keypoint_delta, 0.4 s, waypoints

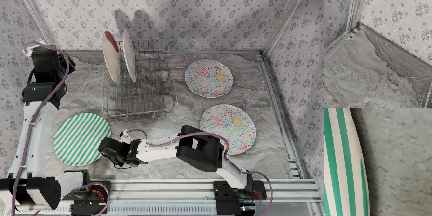R -226 912 319, -58 75 31, 67 66 -35, 24. L -365 586 533, -34 43 84, 83 -27 48, 52. Camera 931, 0 86 51, 100 0 0

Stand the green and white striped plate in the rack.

R498495508503504497497498500 L500500500504499502496501498
